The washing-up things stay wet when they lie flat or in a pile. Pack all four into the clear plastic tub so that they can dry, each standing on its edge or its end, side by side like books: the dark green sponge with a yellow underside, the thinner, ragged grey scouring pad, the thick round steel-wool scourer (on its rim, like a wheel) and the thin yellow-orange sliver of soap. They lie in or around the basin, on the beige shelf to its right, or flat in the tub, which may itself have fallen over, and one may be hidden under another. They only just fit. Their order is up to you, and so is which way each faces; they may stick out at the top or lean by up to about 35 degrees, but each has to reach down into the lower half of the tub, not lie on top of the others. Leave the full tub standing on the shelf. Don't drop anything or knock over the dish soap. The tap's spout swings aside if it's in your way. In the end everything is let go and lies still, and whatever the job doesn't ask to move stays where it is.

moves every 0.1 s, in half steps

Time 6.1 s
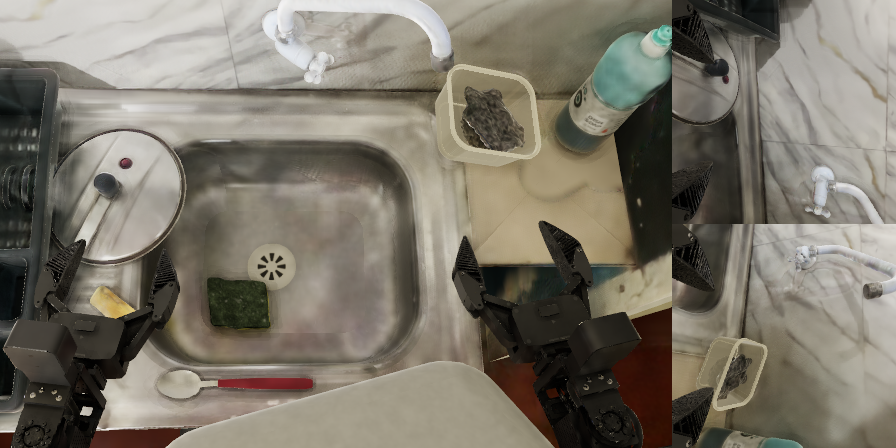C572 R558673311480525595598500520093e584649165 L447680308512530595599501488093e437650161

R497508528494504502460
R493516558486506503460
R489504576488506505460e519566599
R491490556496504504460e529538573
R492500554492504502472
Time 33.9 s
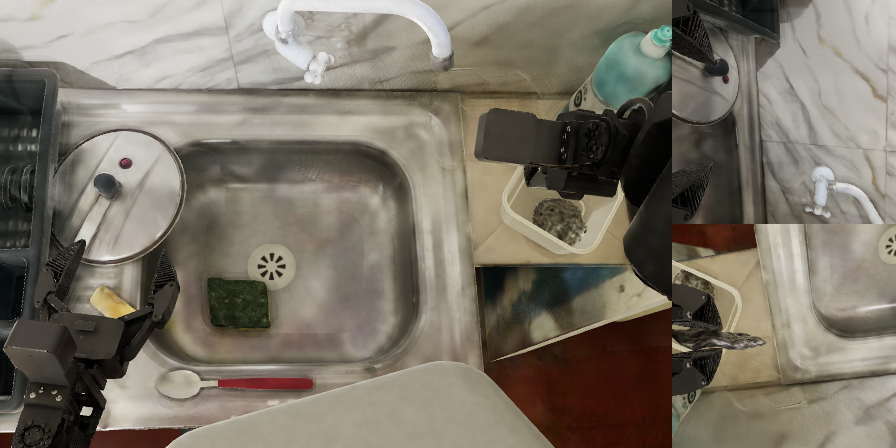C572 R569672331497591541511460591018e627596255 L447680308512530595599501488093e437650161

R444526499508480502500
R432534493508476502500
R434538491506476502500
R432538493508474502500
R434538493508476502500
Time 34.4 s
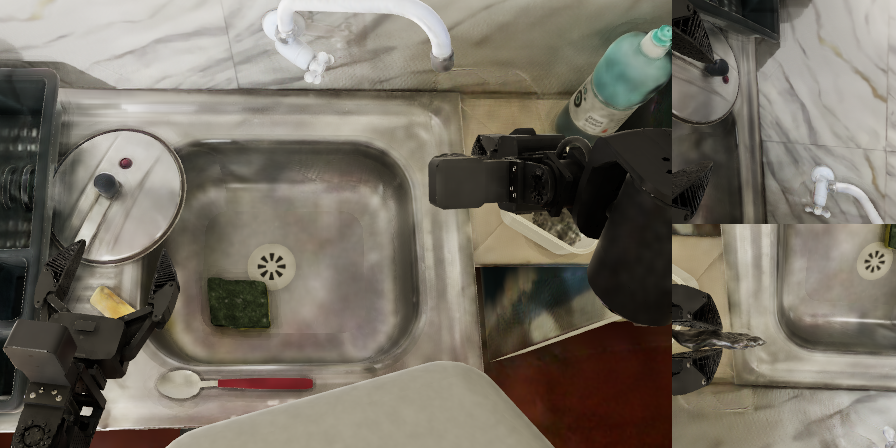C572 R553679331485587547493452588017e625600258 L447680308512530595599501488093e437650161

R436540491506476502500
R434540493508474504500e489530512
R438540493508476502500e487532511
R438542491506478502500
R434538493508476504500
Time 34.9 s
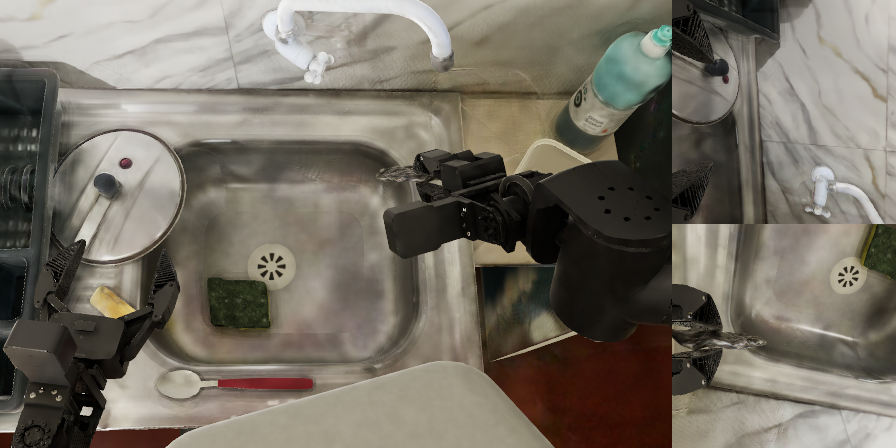C572 R536688331472583549476445580017e621606261 L447680308512530595599501488093e437650161

R438538495508476502500
R440540493508478502500
R438540495508476502500
R438540493506476502500
R440540497508478502500
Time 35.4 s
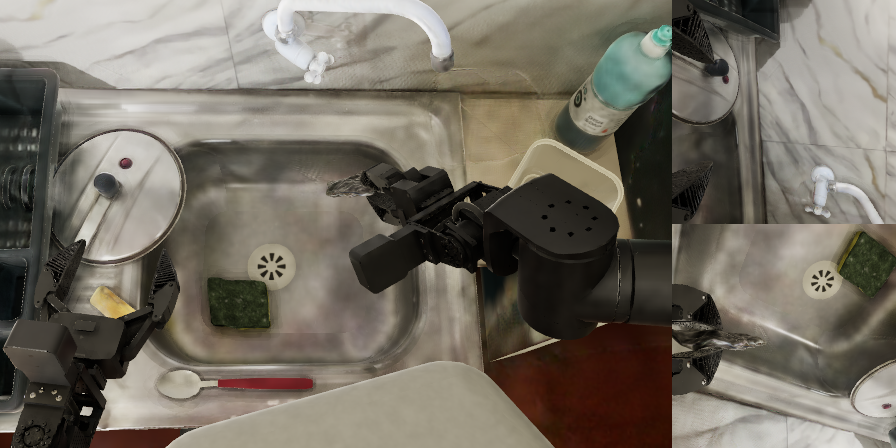C572 R519696330459577548462437568017e616611266 L447680308512530595599501488093e437650161

R438540497510476502500
R440544493508476500500
R444548495508478500500e469534515
R446550498508478502500e469538513
R448554498506478504500
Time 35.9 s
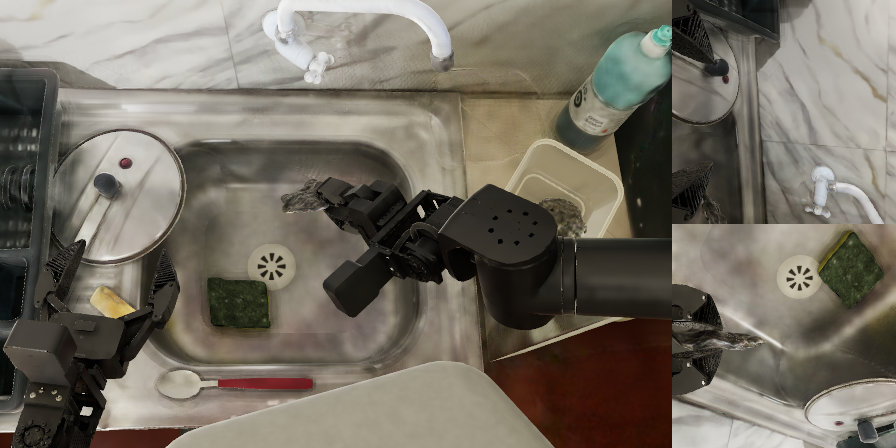C572 R504706329447572544450431553017e608618271 L447680308512530595599501488093e437650161

R470534501504488502500
R472538501504488500500
R456546500508482500500
R452558498508478500500
R470540497504486500500
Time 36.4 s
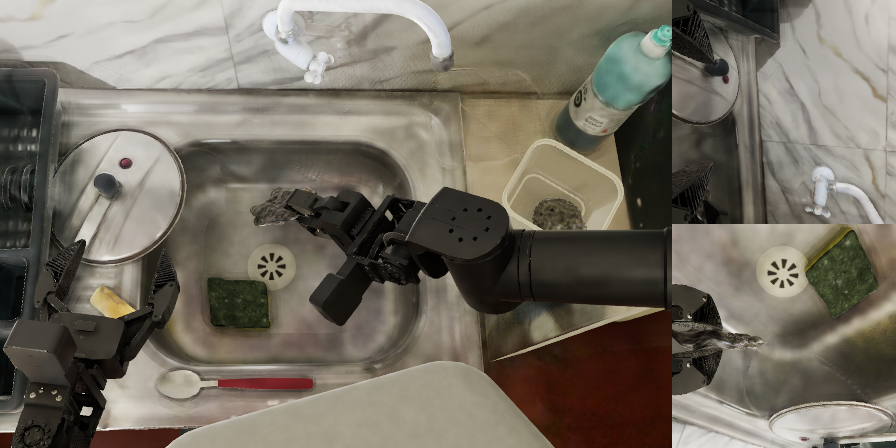C572 R494717329440569540444428541017e599623275 L447680308512530595599501488093e437650161

R480536501504492500500
R474536501504490502500
R476542495502488500500
R484534499504492500500
R490520500
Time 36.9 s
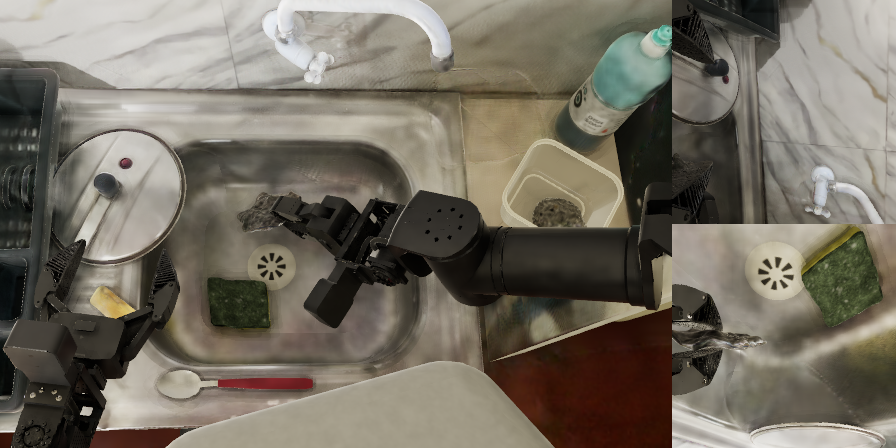C572 R488724330436567538442426534017e593627276 L447680308512530595599501488093e437650161

R496520496
R498520498500498500500
R498522498
R498518498
R496516498
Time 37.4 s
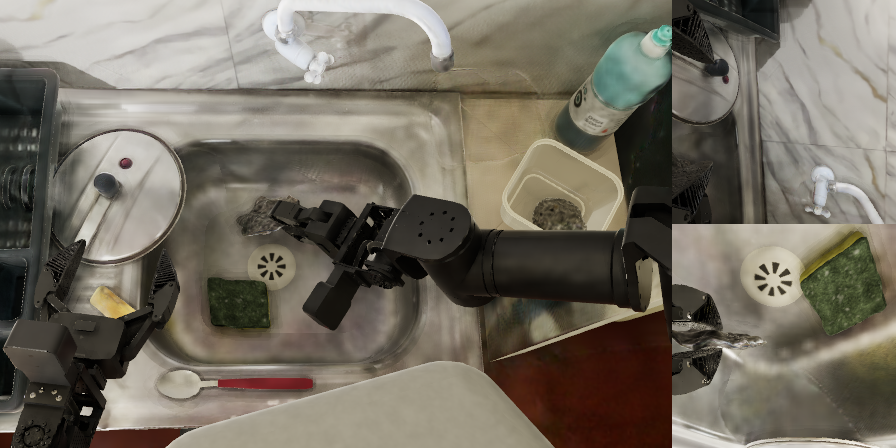C572 R488728330436567537442426534017e590629276 L447680308512530595599501488093e437650161

R498518498
R498516498500498500500
R500510496
R500504498
R498502498
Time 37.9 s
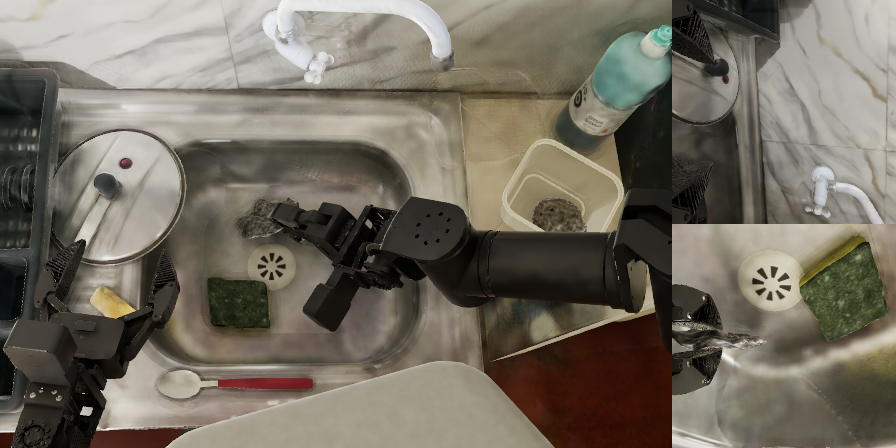C572 R487730329435567537442426533017e589631276 L447680308512530595599501488093e437650161

hold
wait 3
R506508494498498498540
R512516493498498496540
R518520493498500496540
R518520493498500496540
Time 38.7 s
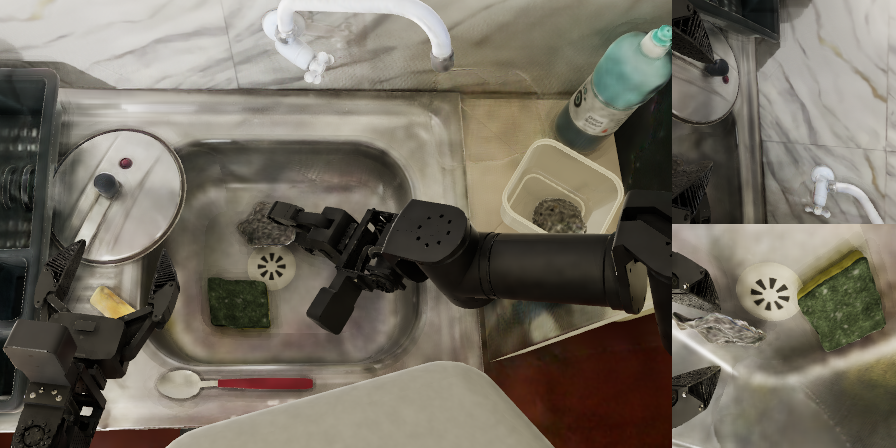C572 R489733328436568536440427533060e590630276 L447680308512530595599501488093e437650161

R527512485494500492531
R535502482493500488521
R537488484493500486509
R535482484493500486500
R521484489496500492500
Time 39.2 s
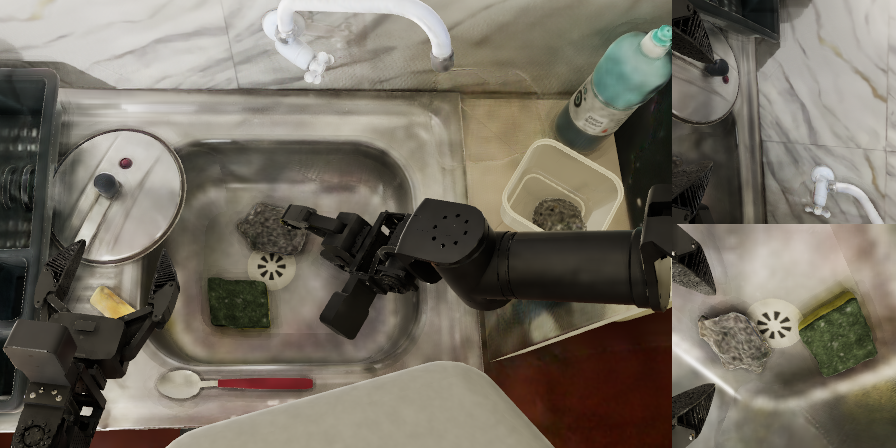C572 R497733324444577531433436538086e594626276 L447680308512530595599501488093e437650161

R521462489494500490500
R527440483491500486500
R514448499496500492500
R500476504
hold
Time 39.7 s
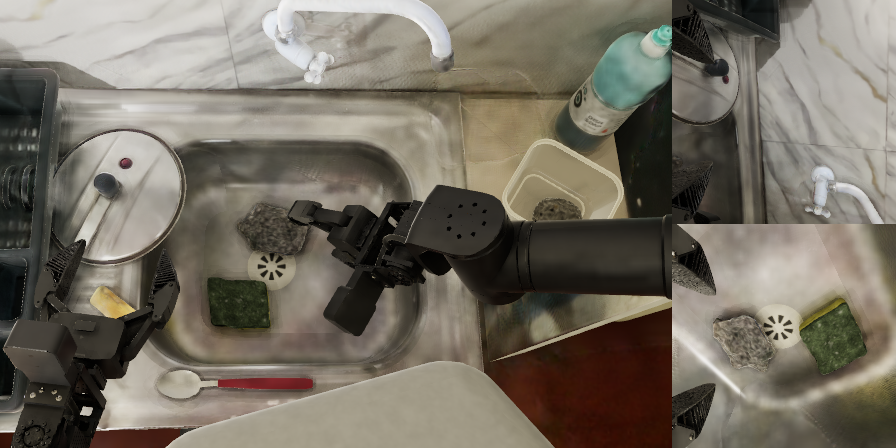C572 R501725321450582528428443540086e598620277 L447680308512530595599501488093e437650161

Re504506494
Re504506494
hold
hold
hold
R529468489494512494500
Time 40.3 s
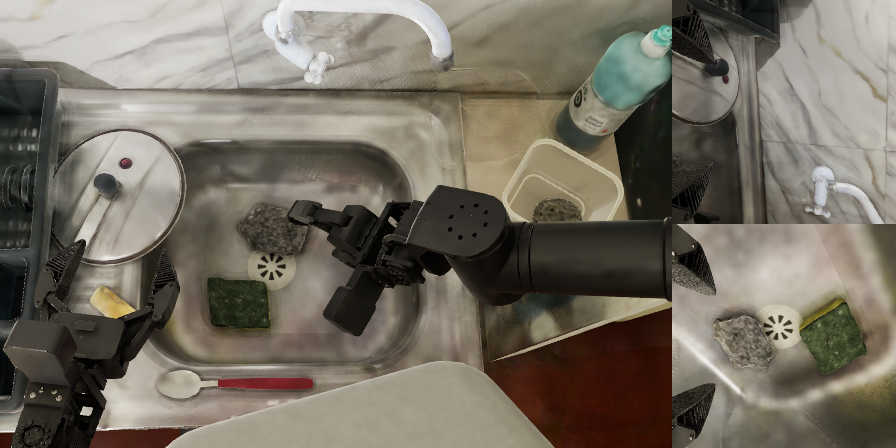C572 R503724321452583528428444542086e600620276 L447680308512530595599501488093e437650161

R557436479487526487500
R559432481488526489500
R553448482492520492500
R555462483490520490500
R559468487490520490500
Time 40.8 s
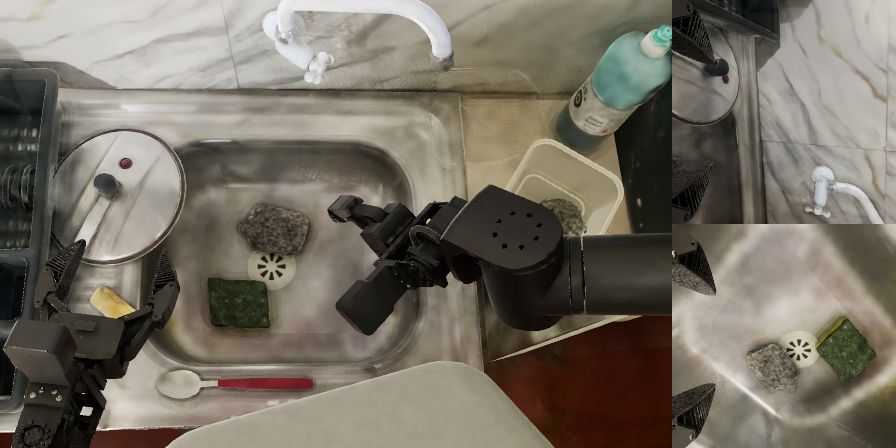C572 R518712316467590527434457562086e610613271 L447680308512530595599501488093e437650161

R560470491492518492500e535490472
R569476489492520492500e538492468
R540486492496512496500
R541486490494512494500
R559480489492516492500
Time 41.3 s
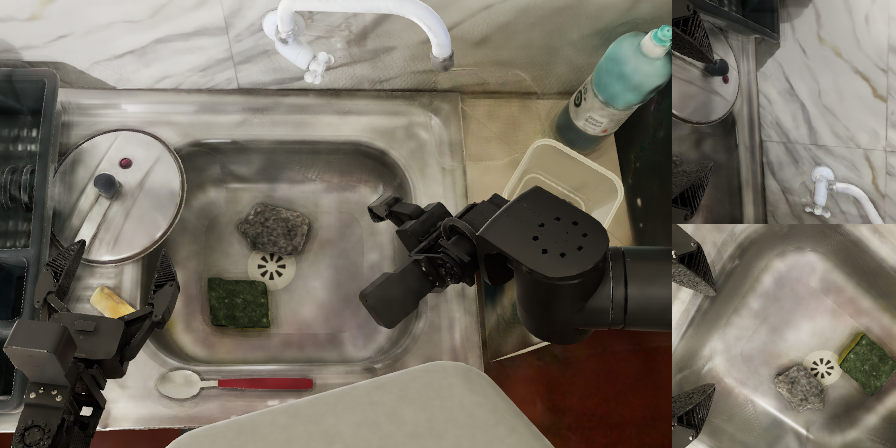C572 R532708312478594525441467573086e616610266 L447680308512530595599501488093e437650161

R568476491492520490500
R542484496494514494500
R540484494494512496500
R559480489492516492500
R571476489492520490500
